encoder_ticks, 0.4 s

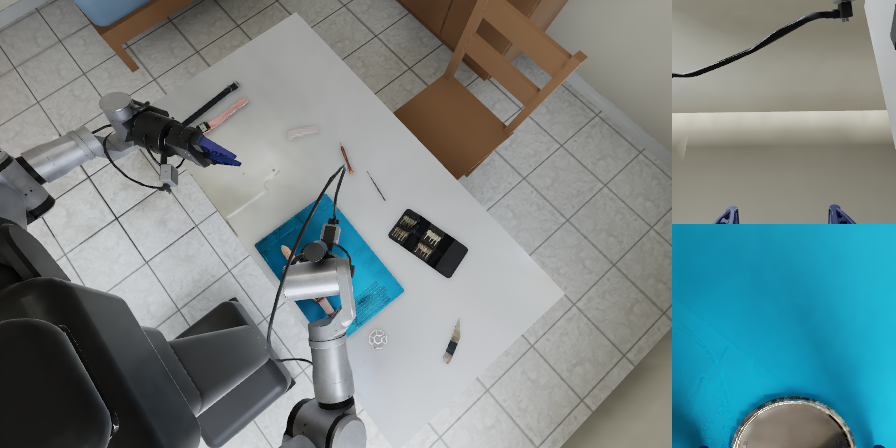R joints -55 -24 46 -90 -44 87 -73, 409 -19 16, 22 20 -95, 68 -73 0, 62. L joints 4 59 1 -82 159 69 -72, 372 281 210, 47 -88 0, -1 0 -100, 36. Camera 355 -120 892, 15 20 -97, 78 -62 -1
1427,1776,2567,1027,1550,3035,1212,62,2090,2721,2056,1117,3854,2835,1230,36

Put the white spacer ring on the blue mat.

1437,1703,2520,918,1503,3106,1238,64,2090,2721,2056,1117,3854,2835,1230,37
